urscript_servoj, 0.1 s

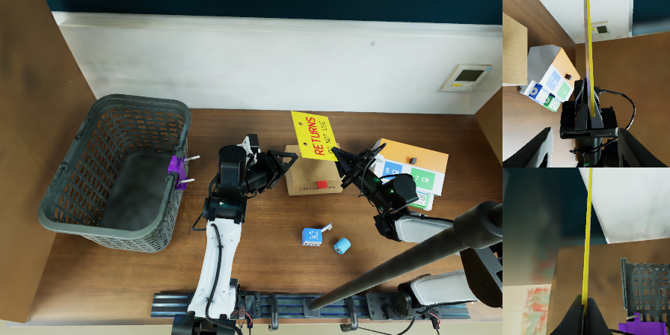R joints 20 84 27 68 -22 107, 353 -46 283, 71 68 18, 0 26 -97, 3. L joints -6 57 44 -4 48 -67, 294 92 317, 56 -81 -20, -1 -25 97, 45. Camera -119 211 940, 54 -3 -84, 0 -100 4
servoj([0.3493, 1.4654, 0.4627, 1.1936, -0.3899, 1.8635]) # right
rq_move(247) # right
servoj([-0.1085, 0.9963, 0.7688, -0.0772, 0.8409, -1.1634]) # left
rq_move(140) # left

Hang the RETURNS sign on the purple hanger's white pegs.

servoj([0.3497, 1.4668, 0.4614, 1.1889, -0.3895, 1.8528]) # right
rq_move(255) # right
rq_move(138) # left
